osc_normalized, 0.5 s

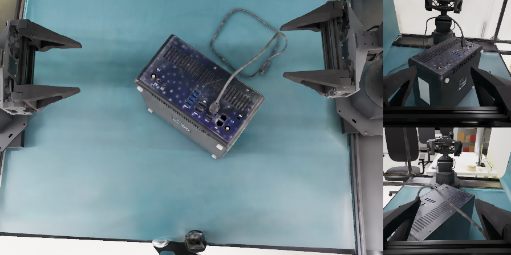R 2 -181 307, 1 100 2, 100 -1 4, 73. L -5 177 296, -1 -100 -6, -100 1 2, 73. Camera -221 -12 819, 20 -1 -98, -4 -100 0

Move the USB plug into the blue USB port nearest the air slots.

[-0.139, 0.015, -0.015, 0.090, 0.139, 0.087, -0.63, 0.000, 0.000, 0.000, 0.000, 0.000, 0.000, -1.00]
